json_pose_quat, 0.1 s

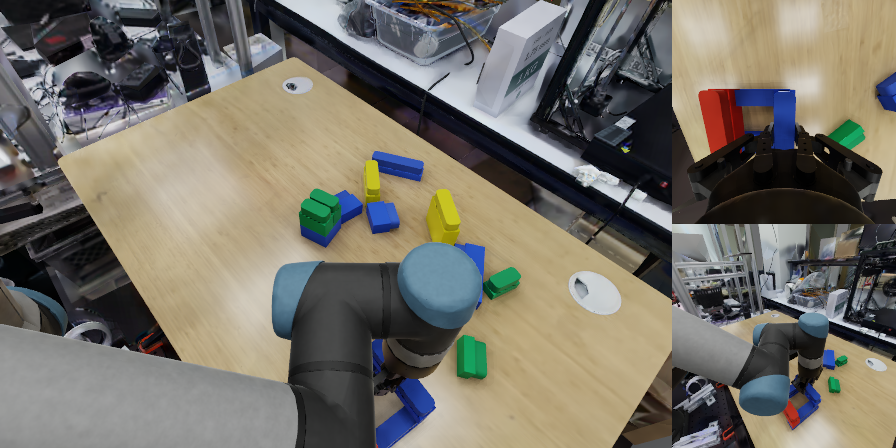R 529 -208 72, 0 0 -100, 100 0 0, 29. Camera 349 -300 671, 35 51 -79, 82 -57 0
{"arm": {"position": [0.529, -0.208, 0.072], "rotation": [0.000, -0.707, -0.708, 0.000], "gripper": 0.029}}

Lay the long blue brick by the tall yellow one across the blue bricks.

{"arm": {"position": [0.525, -0.209, 0.072], "rotation": [0.000, -0.706, -0.708, 0.000], "gripper": 0.000}}
